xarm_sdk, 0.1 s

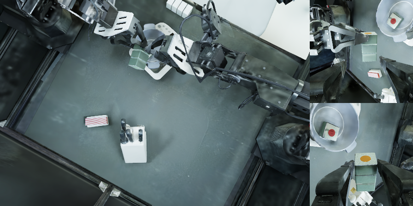R -18 -113 188, -13 66 -74, -11 74 67, 37. L -1 -49 247, 0 -76 -65, -15 64 -75, 54. Camera 152 27 778, -8 -4 -100, -47 88 0
right.set_servo_cartesian([-18.3, -113.0, 187.7, 138.1, -1.1, -170.4])
right.set_gripper_position(496)
left.set_servo_cartesian([-1.3, -48.8, 247.4, -130.9, -6.3, -174.5])
left.set_gripper_position(729)

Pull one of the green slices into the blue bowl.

right.set_servo_cartesian([-26.8, -110.1, 190.5, 138.0, -1.1, -169.0])
right.set_gripper_position(0)
left.set_servo_cartesian([0.7, -54.6, 221.9, -131.7, -6.9, -173.4])
left.set_gripper_position(746)
